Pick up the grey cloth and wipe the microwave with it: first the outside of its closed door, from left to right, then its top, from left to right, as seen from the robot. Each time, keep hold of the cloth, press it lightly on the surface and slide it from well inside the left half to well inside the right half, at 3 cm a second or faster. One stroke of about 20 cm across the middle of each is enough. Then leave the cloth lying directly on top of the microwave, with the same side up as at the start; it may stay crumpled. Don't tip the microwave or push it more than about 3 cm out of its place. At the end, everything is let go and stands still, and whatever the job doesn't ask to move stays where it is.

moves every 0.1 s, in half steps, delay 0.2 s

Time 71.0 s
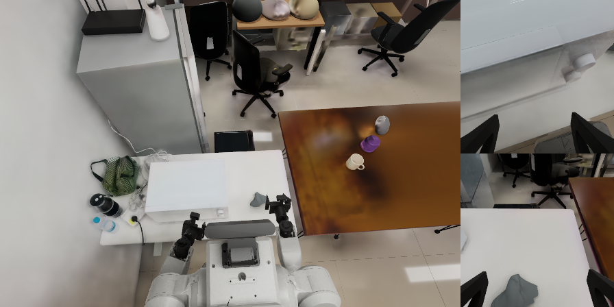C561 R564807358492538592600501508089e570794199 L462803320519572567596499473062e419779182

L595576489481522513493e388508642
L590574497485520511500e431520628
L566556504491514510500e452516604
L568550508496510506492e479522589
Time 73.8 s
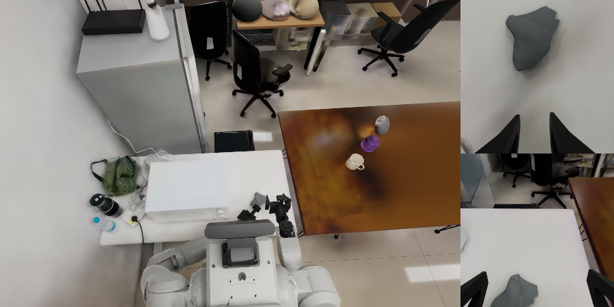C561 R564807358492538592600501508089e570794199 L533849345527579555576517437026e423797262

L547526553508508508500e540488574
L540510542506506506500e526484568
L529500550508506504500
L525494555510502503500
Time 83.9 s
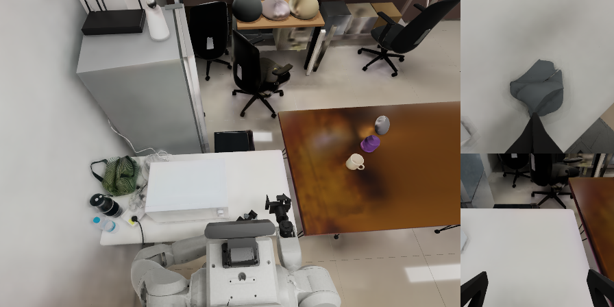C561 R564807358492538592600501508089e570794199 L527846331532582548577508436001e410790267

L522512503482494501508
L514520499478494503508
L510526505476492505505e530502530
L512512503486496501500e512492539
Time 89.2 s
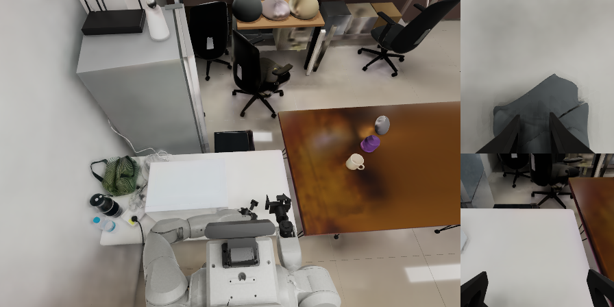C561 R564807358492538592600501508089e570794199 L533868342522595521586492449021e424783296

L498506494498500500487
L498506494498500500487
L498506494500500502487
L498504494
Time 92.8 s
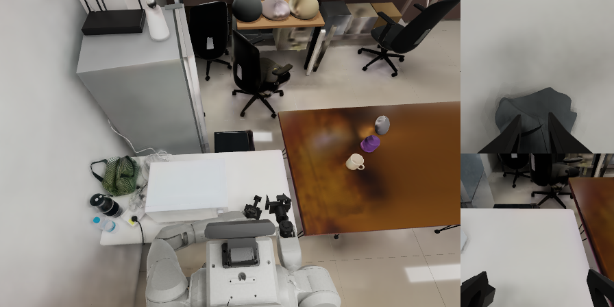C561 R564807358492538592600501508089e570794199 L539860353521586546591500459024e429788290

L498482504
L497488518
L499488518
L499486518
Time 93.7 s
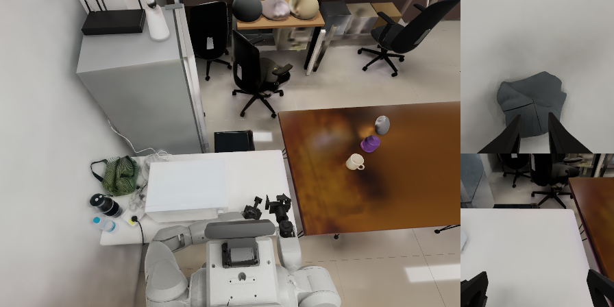C561 R564807358492538592600501508089e570794199 L539855348522588543589500454024e427789288

hold
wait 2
L498500498502514500500
L494502494504526502500
L484502497506532504500
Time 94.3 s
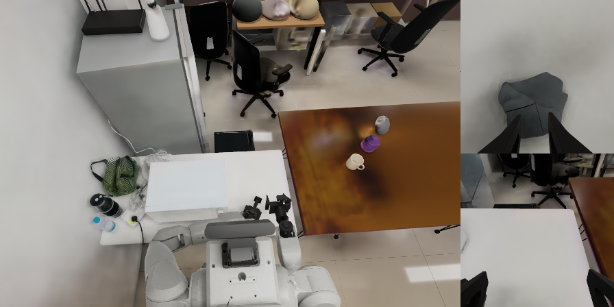C561 R564807358492538592600501508089e570794199 L539855348523587543588499453024e426788289

L482500501506532506500
L484500501506532506500
L488498501506532504500
L492498504504518502500
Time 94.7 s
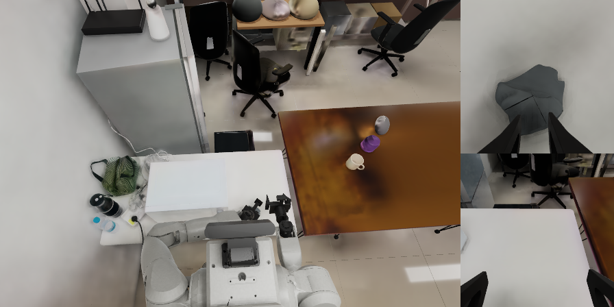C561 R564807358492538592600501508089e570794199 L537856346530587539576503435024e420783293

L491496510
L498496506
hold
L502502496
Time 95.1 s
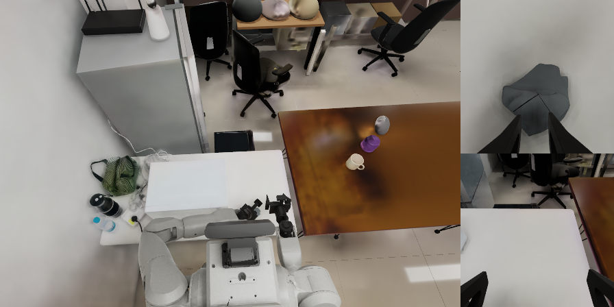C561 R564807358492538592600501508089e570794199 L536855348533586538568505427024e417779297

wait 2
L504506500
L506512502
L508514502
L510512503
L512512501
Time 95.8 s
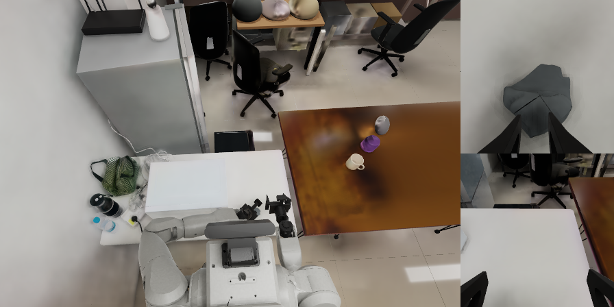C561 R564807358492538592600501508089e570794199 L535856348533587538568506427024e418779297

L512512503
L512514501
L510510501e511512489
L506510498e509512486
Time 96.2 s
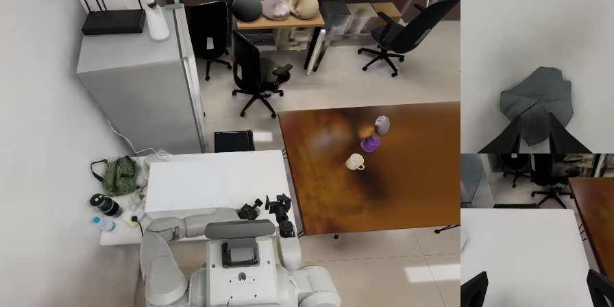C561 R564807358492538592600501508089e570794199 L537859349533587538568506427024e420780297

L504516492
L502518496
L504516498
L504516496
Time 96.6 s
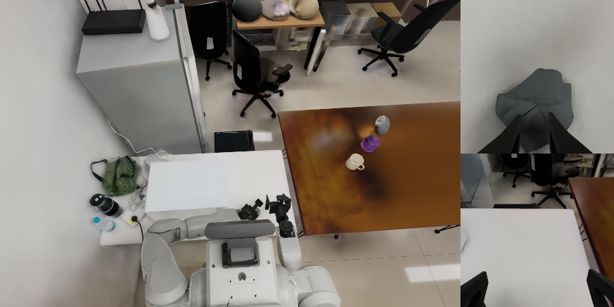C561 R564807358492538592600501508089e570794199 L537861349533586538568506427024e421781296

L504516496
L504518496
L504518496
L502520494e509514482
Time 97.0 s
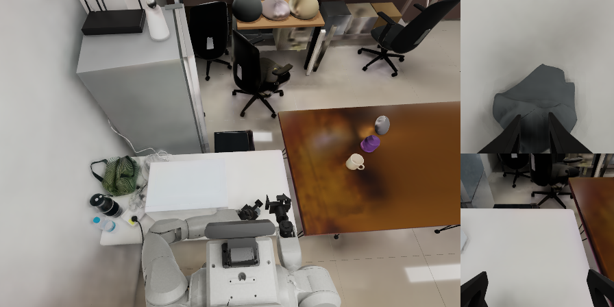C561 R564807358492538592600501508089e570794199 L537864349533586538568506427024e422782296

L500524492e507516480
L499530484
L499528484
L500500500500500500500
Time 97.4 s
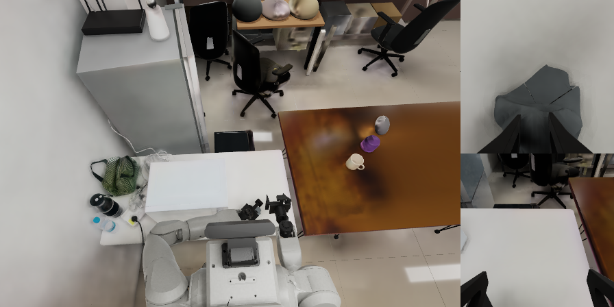C561 R564807358492538592600501508089e570794199 L538865351534585540568507427024e423784294

L500500500
L500502498
L500504498
L500508496
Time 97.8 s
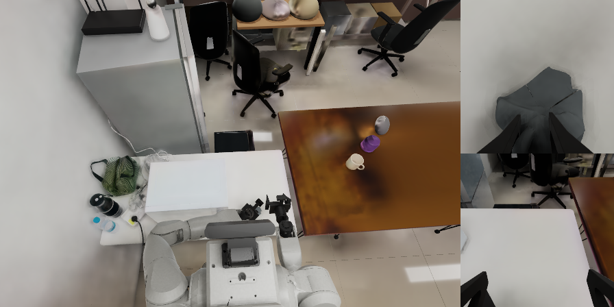C561 R564807358492538592600501508089e570794199 L539865352534585541568508428024e424784294

L500512496
L498512496500500500476
L498510496500500500476
L496512492496500502488
L497512490496500502490
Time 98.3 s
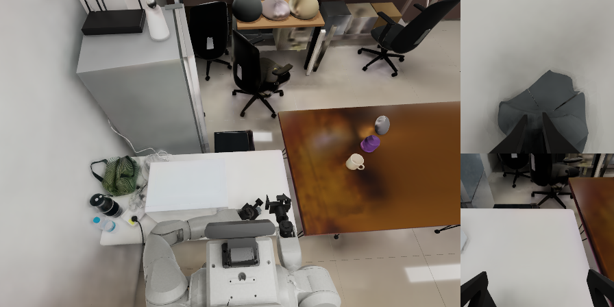C561 R564807358492538592600501508089e570794199 L539865353534584542569508428012e424784294

L497512490496500502490
L497512490496500502490
L497510490
L497510490
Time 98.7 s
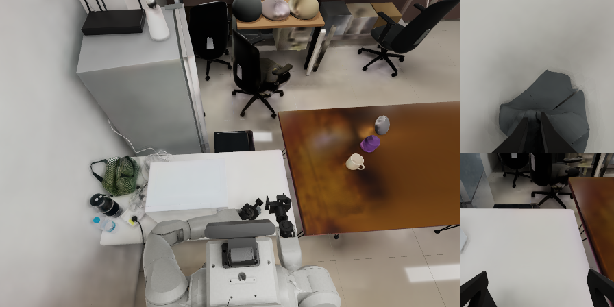C561 R564807358492538592600501508089e570794199 L539865353534584542569508428011e424784295

L499510490
L499508490
L496508492
L496510492
L499510490
L499508490
L497494488
L495482484
L497464480
L495450486
L498464496
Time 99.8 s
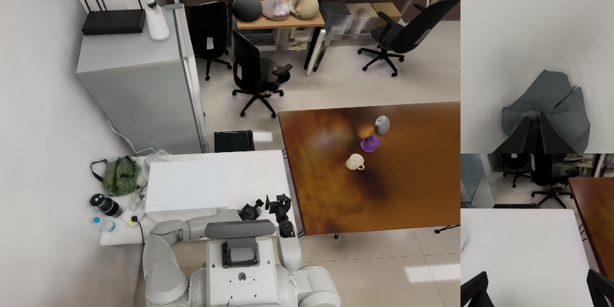C561 R564807358492538592600501508089e570794199 L539864350533585540568508427009e423784294

L502480506
L499492510
L502492508
L502492508
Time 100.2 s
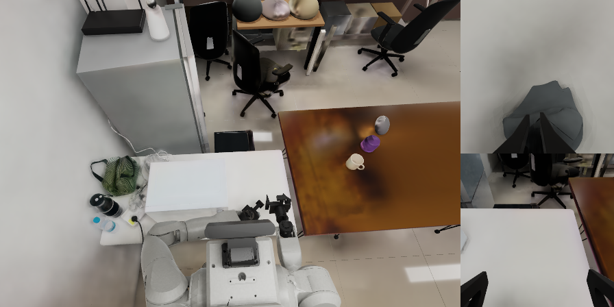C561 R564807358492538592600501508089e570794199 L538859347534586539568507427009e421783293

L502492508
L502492508
L500496506
hold
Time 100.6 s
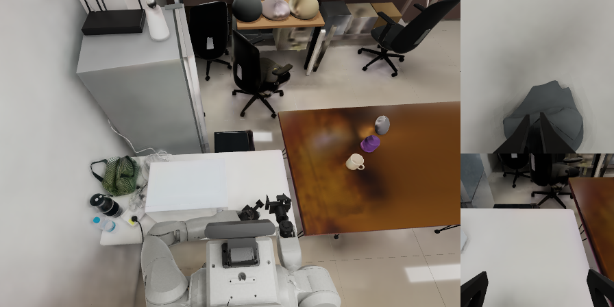C561 R564807358492538592600501508089e570794199 L538859348534586539568507427009e421783293

hold
hold
L500484496
L498468494
L499454488
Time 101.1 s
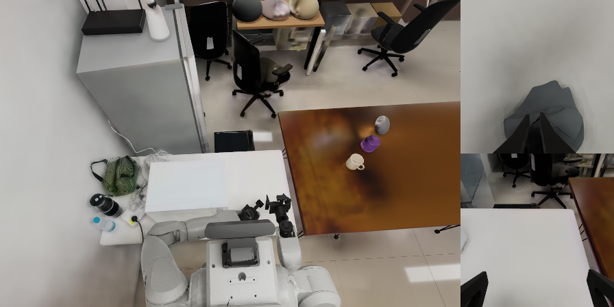C561 R564807358492538592600501508089e570794199 L538859348534585540568507427009e421783293

L497454484
L499474488
L498492494e493492510
Le497492510
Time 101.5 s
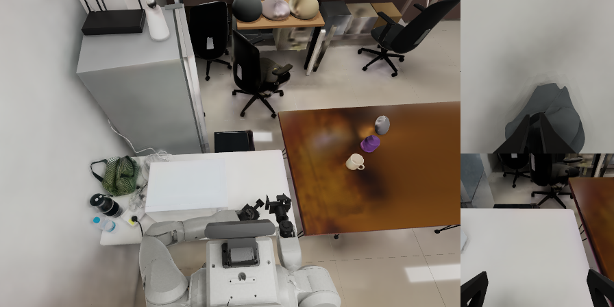C561 R564807358492538592600501508089e570794199 L538850346534585541568508427009e418782293

hold
L500496506
L502496506
hold
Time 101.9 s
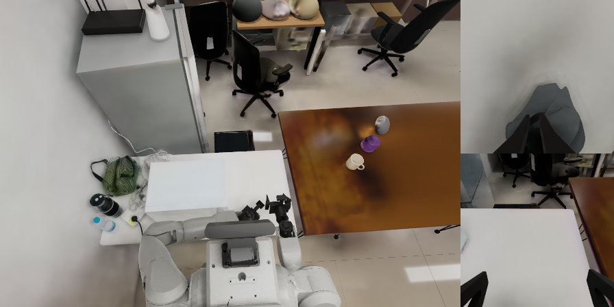C561 R564807358492538592600501508089e570794199 L538851344533586539568507427009e418782293

hold
hold
hold
hold
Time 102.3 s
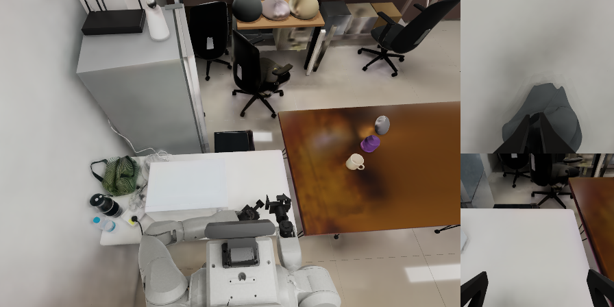C561 R564807358492538592600501508089e570794199 L538850345534585540568507427009e418782294

hold
hold
hold
hold
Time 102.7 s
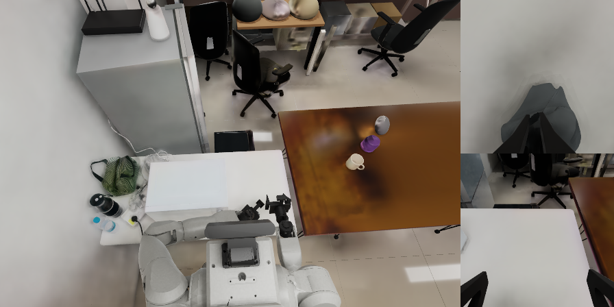C561 R564807358492538592600501508089e570794199 L538850345534585540568507427009e418782294

hold
hold
hold
hold
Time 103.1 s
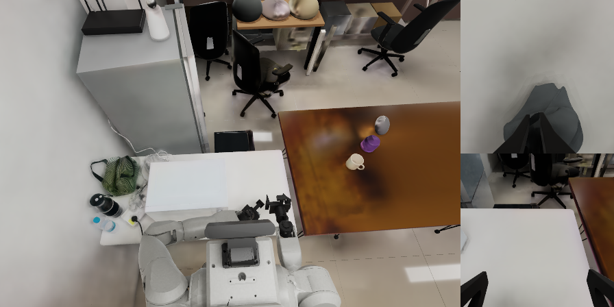C561 R564807358492538592600501508089e570794199 L538850345534585540568507427009e418782294

hold
hold
hold
hold
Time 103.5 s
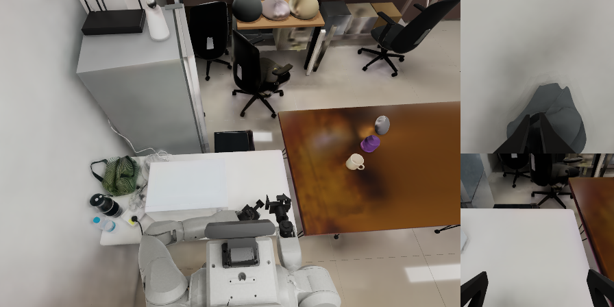C561 R564807358492538592600501508089e570794199 L538850345534585540568507427009e418782294

hold
hold
hold
hold
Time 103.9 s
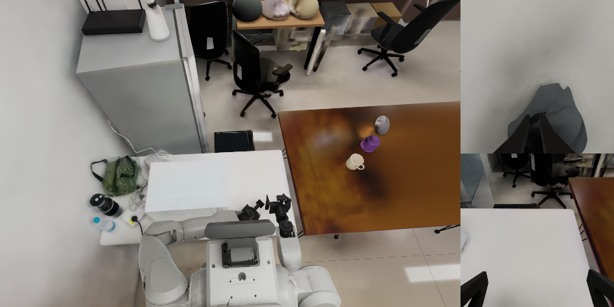C561 R564807358492538592600501508089e570794199 L538850345534585540568507427009e418782294

hold
hold
hold
hold
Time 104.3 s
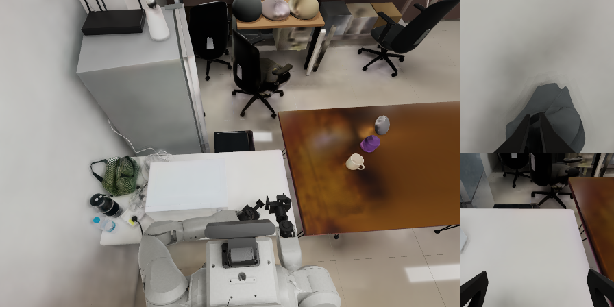C561 R564807358492538592600501508089e570794199 L538850345534585540568507427009e418782294

hold
hold
hold
hold
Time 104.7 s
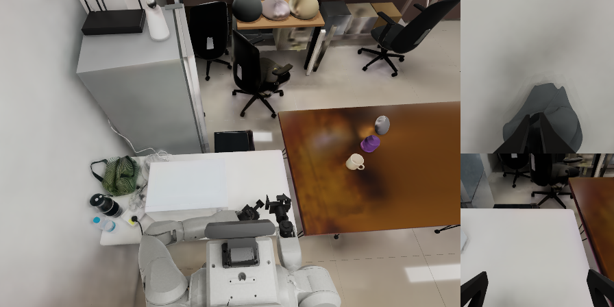C561 R564807358492538592600501508089e570794199 L538850345534585540568507427009e418782294

hold
hold
hold
hold
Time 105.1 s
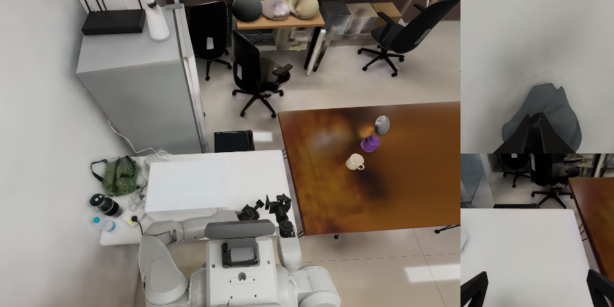C561 R564807358492538592600501508089e570794199 L538850345534585540568507427009e417781293

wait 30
L483494477500498498492
L467486452500496494492
L453486435498496494492
L461502446
L465500448498496498492
L465488446500494496492
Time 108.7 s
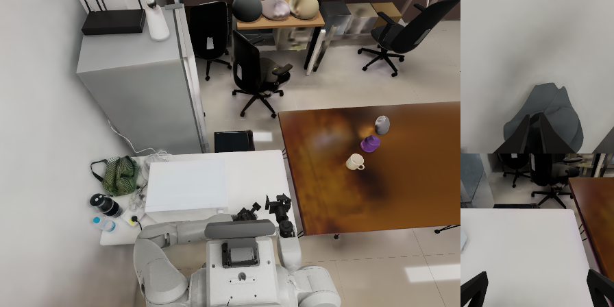C561 R564807358492538592600501508089e570794199 L532847339536584541570505429009e410781289

L462480434500494494492
L465496450
L458498456500496496492e459498446
L452492453502494494492e450494433
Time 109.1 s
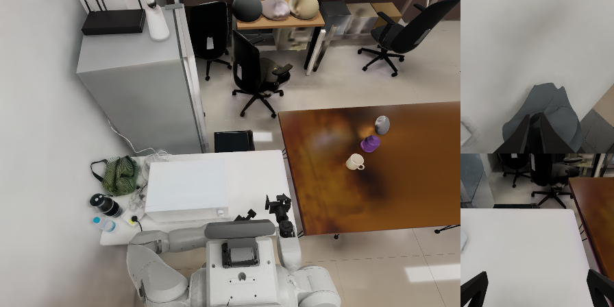C561 R564807358492538592600501508089e570794199 L526844328537583542573503431009e402780281

L445488439500494492492
L461504452
L454502467502496496492
L447490473508494492492e451478437
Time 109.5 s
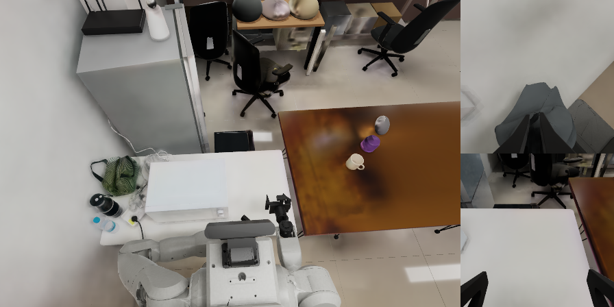C561 R564807358492538592600501508089e570794199 L517842320538581544575501434009e393778271

L432488468510492493492e440470425
L418504463508490494492
L420512462506494492492
L417504481510494493492
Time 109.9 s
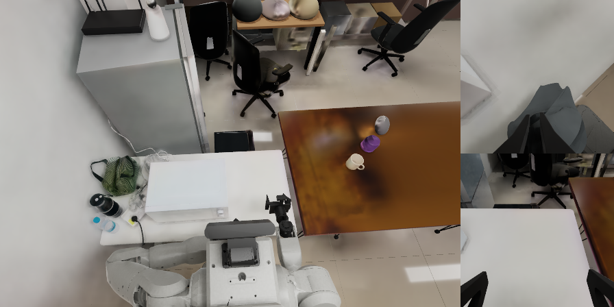C561 R564807358492538592600501508089e570794199 L508839317541575552578501437009e384773261

L442498493508494496492e462466456
L444498495510494495492e466468456
L441498489513494491492
L423506474510494493492
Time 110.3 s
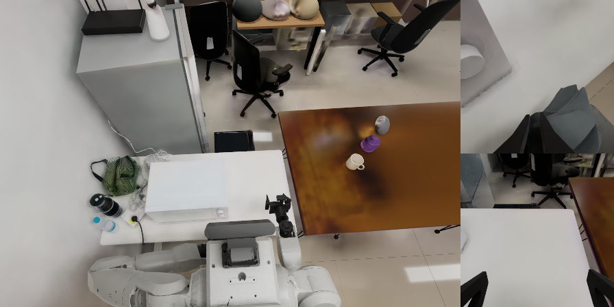C561 R564807358492538592600501508089e570794199 L494840315542569559581501441009e373764252

L435508484506494498492
L438506491508492496492
L438498493512490493492
L424498490514490493492
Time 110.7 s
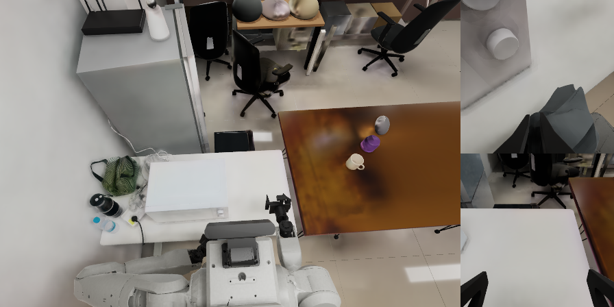C561 R564807358492538592600501508089e570794199 L482840312543562566583501445009e367756245

L437506489508494498492
L438506491508492498492e484472467
L436500493512488495492e486472465
L425500484514484495492
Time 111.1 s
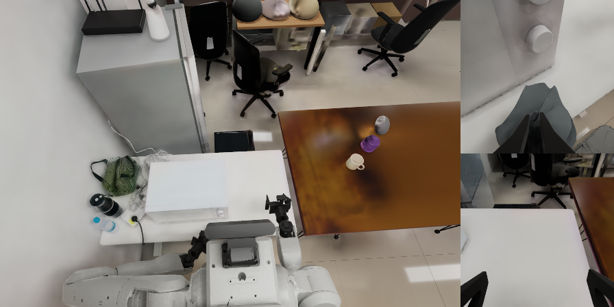C561 R564807358492538592600501508089e570794199 L470839312541554574587502451009e362749241

L437512479506490500492
L439508489506490500492
L436498494512486497492
L426496496516482497492
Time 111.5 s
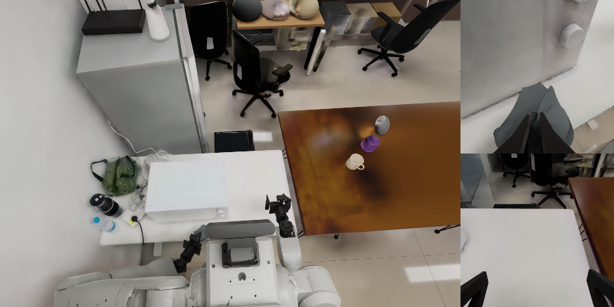C561 R564807358492538592600501508089e570794199 L458839311536546581591502459009e360744236

L444504491510488501492
L442506491508488500492
L434498494512484497492
L424498492514482497492e498488472
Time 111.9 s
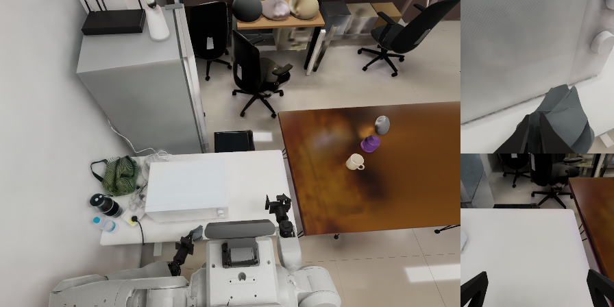C561 R564807358492538592600501508089e570794199 L446838312528537589595504469009e359741234

L442504493508488500492e500492472
L441504487510486499492
L431508478510484499492
L427506482512484499492
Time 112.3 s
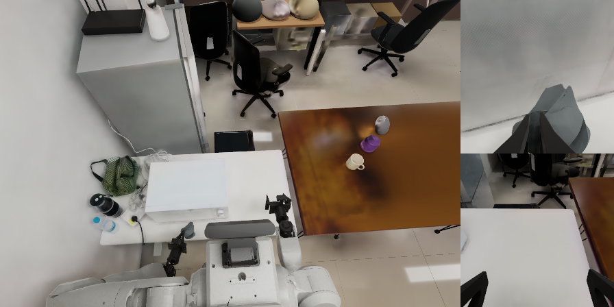C561 R564807358492538592600501508089e570794199 L434835314518527594598503480009e358740231

L444502491510488501492
L448500499510488499492e504502472
L440496507512486497492e506504466
L424500502514482497492e508506464
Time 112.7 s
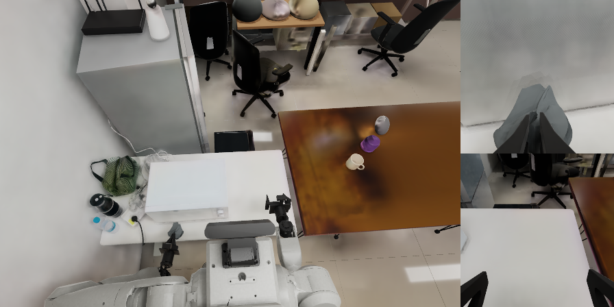C561 R564807358492538592600501508089e570794199 L421836312508520598600504491009e358739228

L416512501510482497492
L423514510508484496492
L451510515504490500492e509512476
L474498537506496500492e511518477
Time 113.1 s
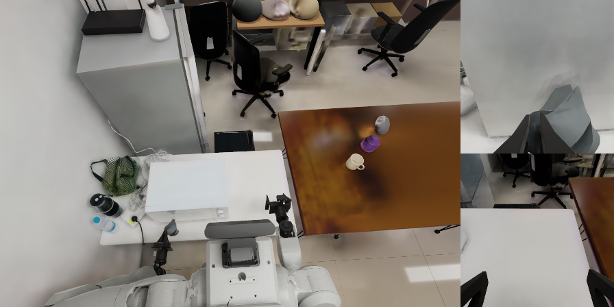C561 R564807358492538592600501508089e570794199 L408835314499511599600501501009e359739225

L486500537e513520477
L489518513
L492518506496496500492
L497506516
